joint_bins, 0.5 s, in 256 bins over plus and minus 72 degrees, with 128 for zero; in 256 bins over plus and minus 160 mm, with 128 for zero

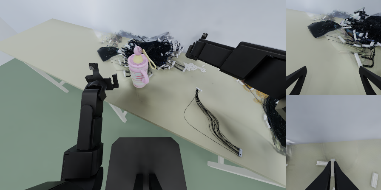R joints -66 29 80 -61 -93 -59 24, 763 -329 29, 58 -34 -74, -50 -87 1, 6. L joints -1 -4 1 114 6 1 -42, 559 218 62, 94 -1 -33, -1 -100 3, 99. Torso joints 120. Base. Camera 218 24 437, 50 0 -86, -1 -100 0

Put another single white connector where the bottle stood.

130 127 127 130 128 130 127 6 128 128 128 128 128 128 128 252 128 128 128 128
